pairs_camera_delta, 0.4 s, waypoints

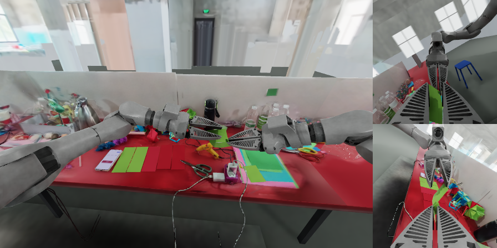R 174 68 583, -79 17 59, 19 -84 50, 7. L 116 29 560, 98 21 -4, -20 84 -50, 31. Base. Camera 612, -1 -87 -50

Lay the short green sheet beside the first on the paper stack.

R: position x=+0 y=+0 z=+0 rotation rx=+0.0 ry=+0.1 rz=-0.1 grip=-7 | L: position x=-8 y=-9 z=-14 rotation rx=+0.0 ry=+0.1 rz=+0.3 grip=+61 | base forward=+0 left=+0 turn_left=+0.0
